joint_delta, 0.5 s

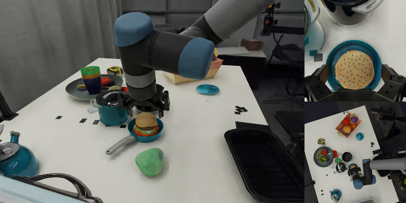R joints -192 -57 100 -140 -111 71, 638 -92 73, 3 -37 -93, -100 -9 1, 82. Camera 507 404 403, 19 -85 -49, -98 -21 -1

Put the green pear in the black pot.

R501498498503500502499
